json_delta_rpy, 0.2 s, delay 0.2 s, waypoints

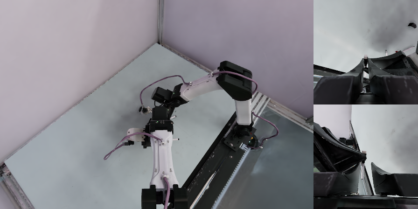R 264 -20 75, -21 89 -40, 34 -32 -88, 38. L 275 11 85, 31 5 -95, 68 -71 19, 12. Camera 110 202 834, 33 -38 -86, -76 -65 0

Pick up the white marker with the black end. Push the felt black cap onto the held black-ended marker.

{"right": {"position": {"x": 6.4, "y": -15.1, "z": 13.3}, "rotation": {"roll": 0.8, "pitch": 2.6, "yaw": 0.8}}, "left": {"position": {"x": 9.0, "y": 11.7, "z": -1.3}, "rotation": {"roll": 3.1, "pitch": -2.5, "yaw": 0.9}, "grip": 0.00}}
